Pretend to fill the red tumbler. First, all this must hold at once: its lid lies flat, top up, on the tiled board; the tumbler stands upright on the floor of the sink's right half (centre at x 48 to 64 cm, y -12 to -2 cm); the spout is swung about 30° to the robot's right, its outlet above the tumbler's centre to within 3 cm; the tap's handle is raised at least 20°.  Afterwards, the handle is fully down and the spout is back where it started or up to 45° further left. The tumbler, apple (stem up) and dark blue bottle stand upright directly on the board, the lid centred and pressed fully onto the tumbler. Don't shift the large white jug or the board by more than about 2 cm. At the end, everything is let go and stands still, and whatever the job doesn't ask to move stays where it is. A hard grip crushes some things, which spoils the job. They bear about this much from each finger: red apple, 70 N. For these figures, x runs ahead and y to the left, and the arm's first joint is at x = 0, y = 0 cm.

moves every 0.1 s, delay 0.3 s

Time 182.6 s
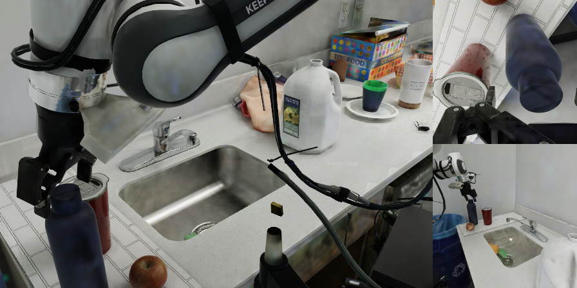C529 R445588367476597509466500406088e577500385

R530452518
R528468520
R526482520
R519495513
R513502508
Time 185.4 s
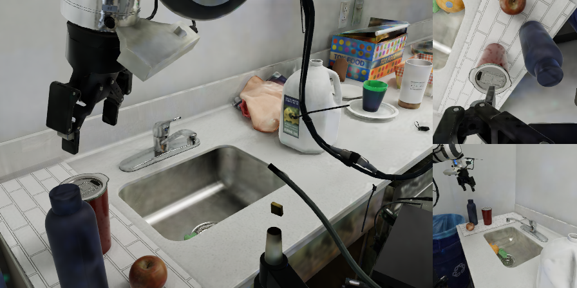C529 R457567373476597509466500406088e591491383

done
